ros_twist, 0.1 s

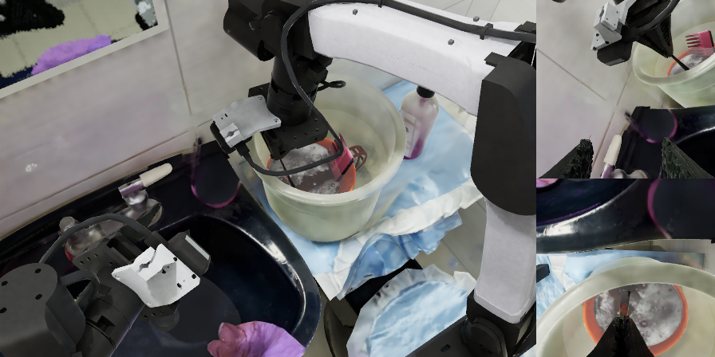R 346 -115 230, -2 15 -99, 100 -6 -3, 4. L 286 72 310, 57 -78 -27, -72 -32 -61, 44. Camera 26 97 825, 42 -26 -87, -52 -85 0

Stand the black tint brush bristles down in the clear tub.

right_twist: {linear: {x: -0.005, y: 0.003, z: -0.031}, angular: {x: 0.00, y: 0.00, z: 0.00}}
right_gripper: {position: 0.000}
left_twist: {linear: {x: 0.000, y: 0.000, z: 0.000}, angular: {x: 0.00, y: 0.00, z: 0.00}}
left_gripper: {position: 0.044}
